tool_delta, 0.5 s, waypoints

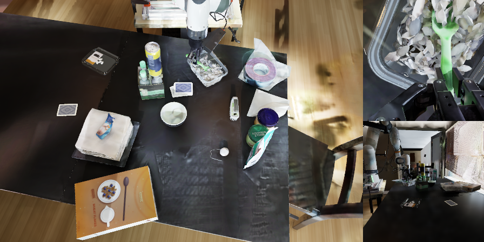R 70 883 789, 2 100 -1, -52 0 -85, 17. Camera 950, 0 89 46, 100 0 0

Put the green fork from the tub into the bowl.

R505518429500500500483
